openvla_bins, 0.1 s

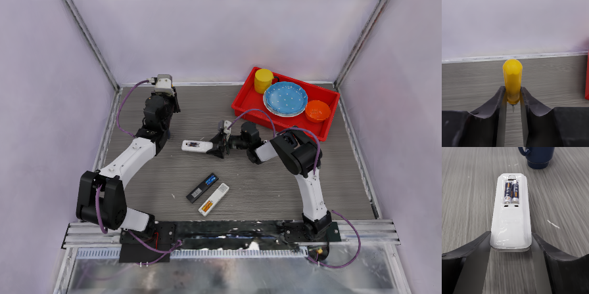R -46 -2 1039, -98 -3 18, 12 -84 53, 48. L -183 -202 908, 6 -83 55, 100 5 -4, 15. Camera 953, -2 -49 -87

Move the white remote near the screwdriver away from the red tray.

118 132 126 128 126 123 98 128 128 128 128 128 128 0
